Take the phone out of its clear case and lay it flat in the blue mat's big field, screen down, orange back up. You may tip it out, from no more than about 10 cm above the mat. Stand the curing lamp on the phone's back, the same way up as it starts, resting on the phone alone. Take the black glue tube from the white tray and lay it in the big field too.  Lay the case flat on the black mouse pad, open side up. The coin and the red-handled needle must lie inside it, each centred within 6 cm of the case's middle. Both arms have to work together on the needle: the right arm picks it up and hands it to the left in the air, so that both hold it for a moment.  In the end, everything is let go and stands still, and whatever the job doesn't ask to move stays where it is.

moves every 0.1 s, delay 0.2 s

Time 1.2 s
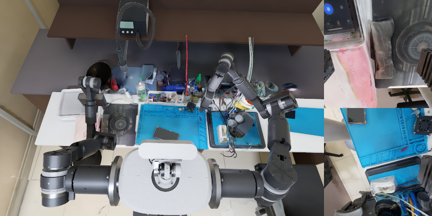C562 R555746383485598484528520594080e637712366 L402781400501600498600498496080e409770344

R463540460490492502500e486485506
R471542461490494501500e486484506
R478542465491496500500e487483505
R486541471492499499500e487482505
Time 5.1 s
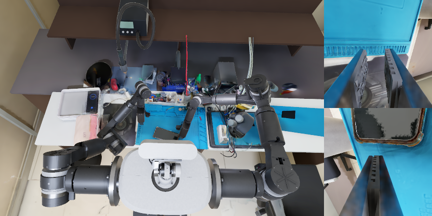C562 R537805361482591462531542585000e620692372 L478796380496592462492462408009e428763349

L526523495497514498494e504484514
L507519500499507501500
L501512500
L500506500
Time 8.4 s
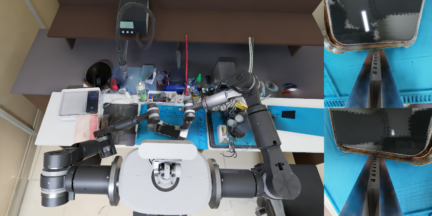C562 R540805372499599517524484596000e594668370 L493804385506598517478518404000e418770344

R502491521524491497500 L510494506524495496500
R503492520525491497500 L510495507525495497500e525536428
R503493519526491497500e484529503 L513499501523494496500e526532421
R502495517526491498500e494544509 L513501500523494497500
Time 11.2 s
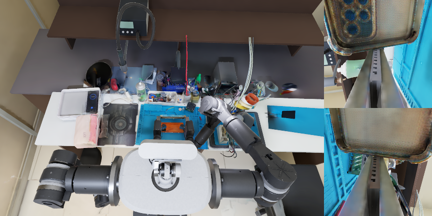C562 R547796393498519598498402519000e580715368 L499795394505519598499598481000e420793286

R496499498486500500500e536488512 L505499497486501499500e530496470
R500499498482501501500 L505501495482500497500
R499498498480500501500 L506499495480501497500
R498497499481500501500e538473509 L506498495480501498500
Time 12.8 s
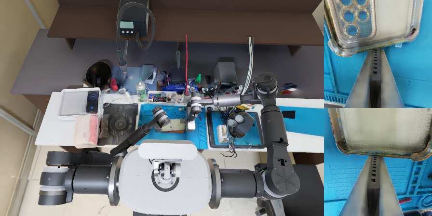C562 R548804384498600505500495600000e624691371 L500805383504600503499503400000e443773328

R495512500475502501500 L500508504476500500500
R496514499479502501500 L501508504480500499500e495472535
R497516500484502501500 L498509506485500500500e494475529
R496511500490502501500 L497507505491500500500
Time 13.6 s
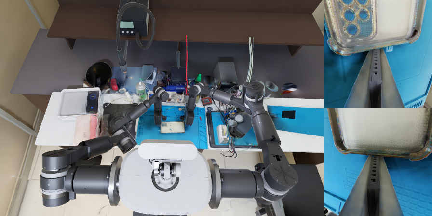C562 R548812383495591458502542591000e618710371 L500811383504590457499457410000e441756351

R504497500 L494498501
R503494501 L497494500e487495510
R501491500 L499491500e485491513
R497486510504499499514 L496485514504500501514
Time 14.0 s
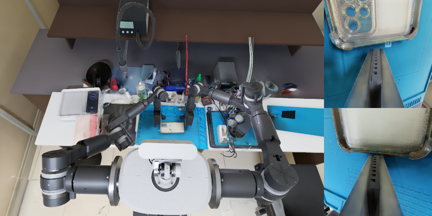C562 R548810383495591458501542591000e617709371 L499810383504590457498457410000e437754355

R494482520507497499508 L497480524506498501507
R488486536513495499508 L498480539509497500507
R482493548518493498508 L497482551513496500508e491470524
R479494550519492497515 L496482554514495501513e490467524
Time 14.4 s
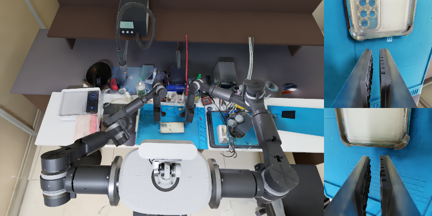C562 R546805391499595468498532595014e614704372 L499803393505594465500465406013e433748361

R479494550518492497512 L492482557514495502510
R481499542515493498511 L495482555513495501513
R484504535514495498508 L497482554513496501511
R491508518507497499500 L497488547511496501511
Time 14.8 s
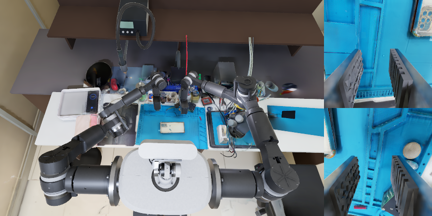C562 R539803413505600495488506599035e603699373 L497796416506599486508485401033e432736368

R496509503 L498493541510496501508
R500506499 L498501522505498500500
L499507504e498496503
L500505500e497497502
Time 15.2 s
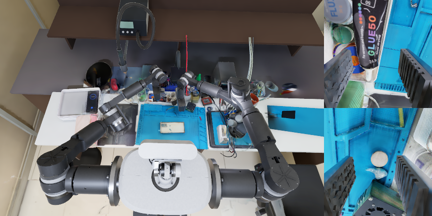C562 R537806418506600501486500599037e598699373 L497793433506600500513499401044e434729371

L498501501
hold
hold
R502502502501500496494 L494500501499501500500
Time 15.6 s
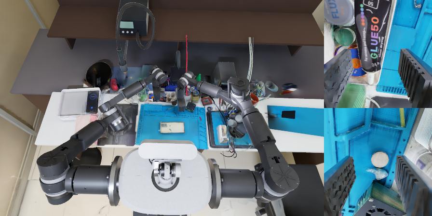C562 R537806418506600501486500599037e596700372 L497795432506600499513499401044e433728372

R504503503502500493494 L488500502498501500500
R506507503502500486487 L485505502497500500500
R511511506503500480487 L484509502496500500500
R502513503503499486487 L490514502
R498513499502499493488 L497516501
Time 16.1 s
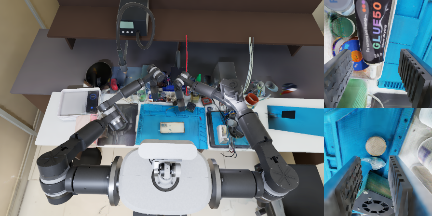C562 R542809420527596504487500599021e587702371 L492797433506600495511494401044e432728372

R499509498500500497491 L500516499
R499506499499500499493e499511498 L501516499
R499503499500500500495e502509499 L501512499
R495503494 L500508499
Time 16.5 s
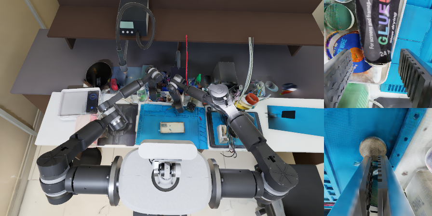C562 R542813421535594506485499599000e578706368 L491803434507600495512494401044e432728372

R498501496 L500503499500500500494
R496501495 L500501499500500500494
R496501495500500500504 L500501500500500500487
R496501494 L500500500500500500487
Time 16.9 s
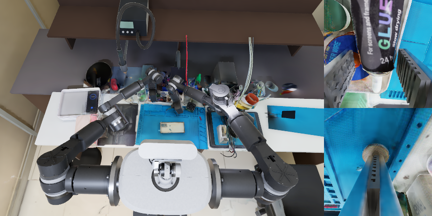C562 R541813419533594505486499599000e578708368 L491805434506600494512494401039e432729371

R496501495e503507499 L500500500500500500487
R497500496e503508499 L500500500500500500494
R497497496 L500497500500500500494
R500492499 L500494500500500499494
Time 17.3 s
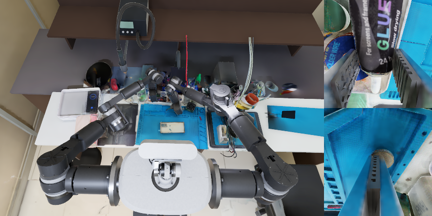C562 R539814417534594506486499599000e580709368 L491805434506600494512494401032e432729371

R497488500499502509514 L500487500500500499504
R495486500498504518514 L499482501
R500487502498506520521 L500483501
R501490502497506521517 L500485501
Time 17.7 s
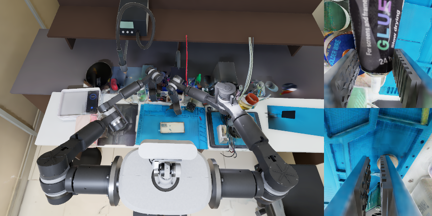C562 R537810416521598503488499599014e589708370 L491801433507600494512493401032e431729372

R503497502498504513506e537508502 L500492501
R505503502499502505500 L500498501
R501504499
hold
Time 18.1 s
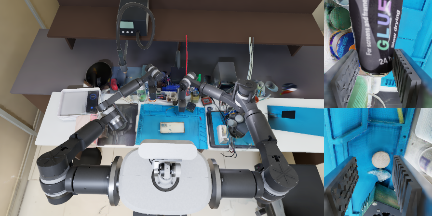C562 R537808417501600501494499600032e605707372 L491797434507600494512494401032e431728372

hold
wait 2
R500501503505501500495 L500498493
R500501505509502500495 L500497487
R501502507516502501487 L500499475501509500500
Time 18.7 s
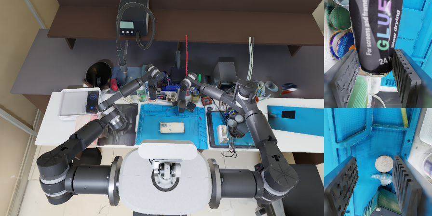C562 R536808417499600504495496600029e607708372 L491796433507600495512494401032e429730372

R502502510523502501487 L499502463500518501500
R503504512522501500489 L498507460500527501500
R502507514519501501490 L498510462500533500500
R501510508510500500493 L498511463500534500500
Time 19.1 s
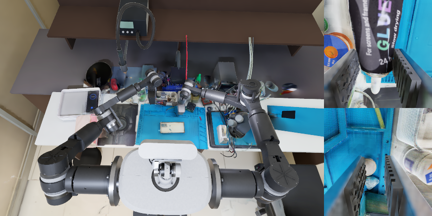C562 R537809422500594533500467594012e611705372 L491796419504600494486495401032e423737370

R500512503501499499495 L498511463500535501500e494527485
R499509502 L497511462500535501500e498530481
R500506500 L502512459499534499500
R500504499 L500511461500534500500
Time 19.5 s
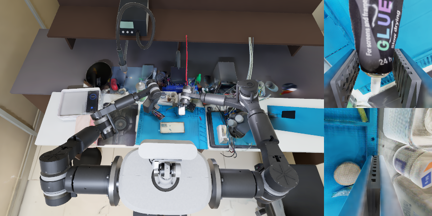C562 R538813425500591541500459591000e610706372 L489800403499600493436494423032e418746366

R500504499 L498511463501534501500e497524482
R500502499 L498518474500524501500e504529477
R500501498 L502528480499513499500
R500501496 L501520490499506500500
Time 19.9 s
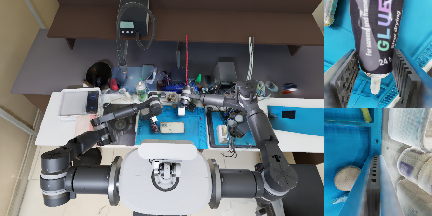C562 R537814425500591541500459591000e610707372 L488806389495600495408494461032e416755360

R500500496 L498510497e509516484
R500501495 L500503500500500500514e512517482
R500501494 L504502495499500499510
R500500495 L502501498
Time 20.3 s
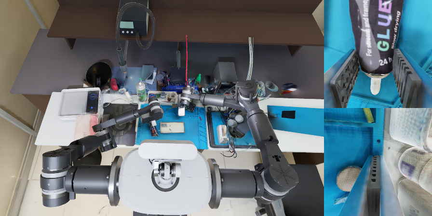C562 R537814424500591541500459591000e610707372 L488811388495600495406493466041e418761354

R500499496 Le507508491
R500496498 L500495500e509508490
R501493501 L502491497
R501489498490498500514 L500483500
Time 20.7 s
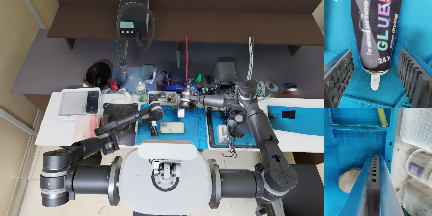C562 R537814422500591541500459591000e610706372 L488811387494600495406493466042e421763351

R501486493481497499514 L500477501
R502485495478498499520 L500481502
R501488492475497499515 L500487502e507501497
R499495495484499499507 L499493502e507503495
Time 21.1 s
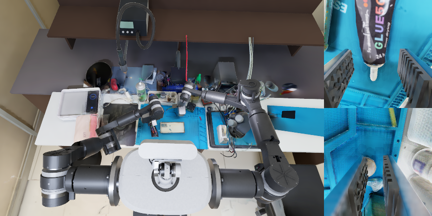C562 R538809418500599517494483598026e610706372 L488803387495600494406493466042e423763351

R498502498493501500500 L501498501
R499502498497500500500
hold
hold
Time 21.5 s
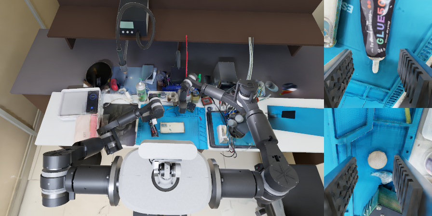C562 R538808416500600501493499600032e607707372 L489801387495600495406494466042e424763351

hold
hold
hold
hold
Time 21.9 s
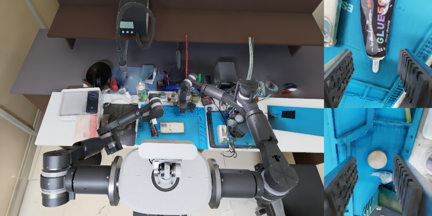C562 R538808416500600501493499600032e607708372 L489801387495600495406494466042e424763351

R499506501
R499512501500501500500
R499515500
R500515499
R500511499
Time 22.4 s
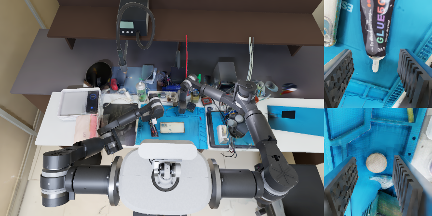C562 R538812417500600501494499600032e606710371 L489801387495600495406494466042e425763351

R500507499
R500503499500501500494
R500501499500501500494
R500500500500500500487
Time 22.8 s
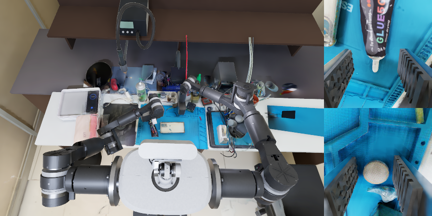C562 R538815416500600500494500600029e605712371 L489801387495600495406494466042e425763351

R500500501500500500487
R500496500500500500488
R500492499500500500494
R500483501500500500494
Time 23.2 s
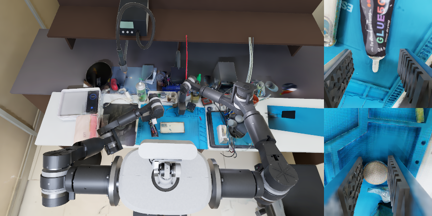C562 R538815417500600501495499600022e605711371 L489801387495600495406494466042e425763351

R500476500500500500494
R499479494500500500504
R498485488
R499492493
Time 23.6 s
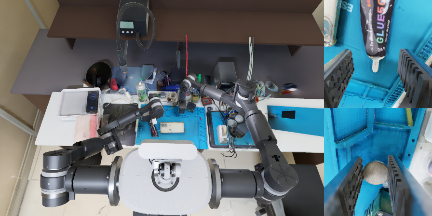C562 R537807415500600500494500600022e606708372 L489801387495600495406494466042e425763351

R500498499
hold
hold
R500500497500504500490
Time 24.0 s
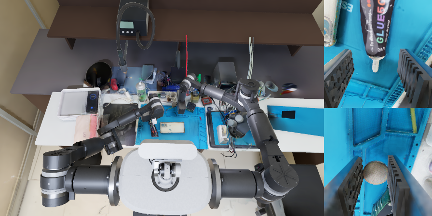C562 R536805412499600500494500600022e608706372 L489801387495600495406494466042e425763351

R499500493500507500490
R498501485500514500490
R498501478500522500490
R498501473500526500490
R497501470500529500490
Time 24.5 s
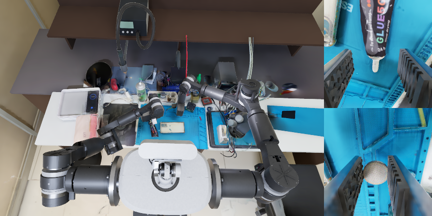C562 R535805407500600500519500598022e609705372 L489801387495600495406494466042e425763351

R497502468500530500490
R497502468500529500490
R497502468500529500490
R497502468500530500490
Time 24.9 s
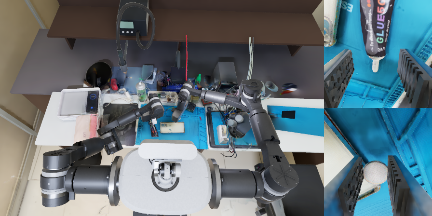C562 R534806394500600501563500578022e612705372 L489801387495600495406494466042e425763351

R497510476500521500490e498502500
R498518485500511500490e496506499
R501514493500505500490
R500507497
